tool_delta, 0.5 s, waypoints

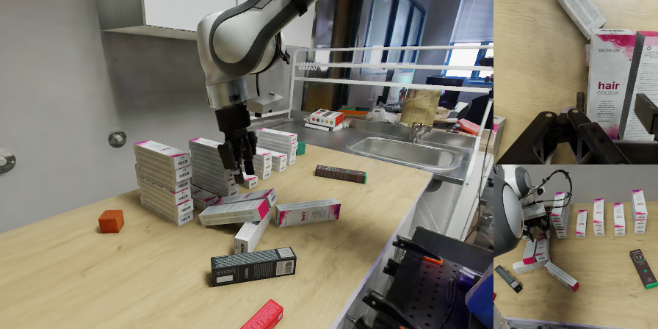R 0 249 584, 21 97 -9, -42 1 -91, 55. Camera 365, 1 35 94, 100 -2 0

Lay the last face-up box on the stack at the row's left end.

R497500557500499500501
